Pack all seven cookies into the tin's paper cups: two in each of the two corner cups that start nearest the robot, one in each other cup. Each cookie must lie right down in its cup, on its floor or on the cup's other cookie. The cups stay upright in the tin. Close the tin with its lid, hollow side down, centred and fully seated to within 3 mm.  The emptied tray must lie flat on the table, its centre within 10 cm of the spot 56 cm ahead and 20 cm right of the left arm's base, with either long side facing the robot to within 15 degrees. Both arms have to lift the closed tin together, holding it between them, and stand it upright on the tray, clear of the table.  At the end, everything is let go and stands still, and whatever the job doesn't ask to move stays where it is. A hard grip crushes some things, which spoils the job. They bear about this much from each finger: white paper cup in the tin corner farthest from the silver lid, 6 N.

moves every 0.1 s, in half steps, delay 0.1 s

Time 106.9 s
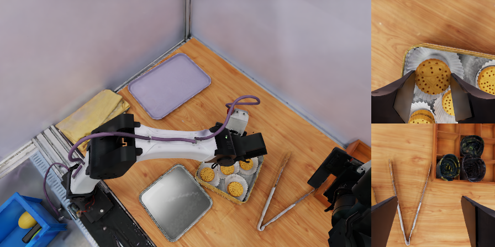C565 R593626271562557554574482435086 L535679313519577560594503466047

L501496499
L503496497
L503496497
L503496500
L503496500
L503494500
L503494500
L503494500
L503496500
L503494500
L503494500
L504498502
L506502500500500497490
L504512502
L504520502
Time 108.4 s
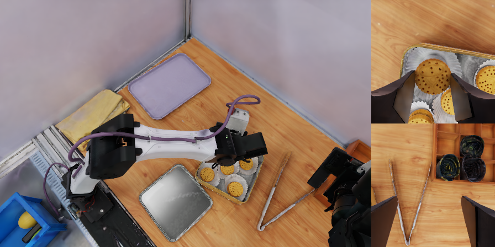C565 R593626271562557554574482435086 L536679313520577560594502466047

L503528500
L497536500
L492542500
L484546498498500507490
L483542497500500508490
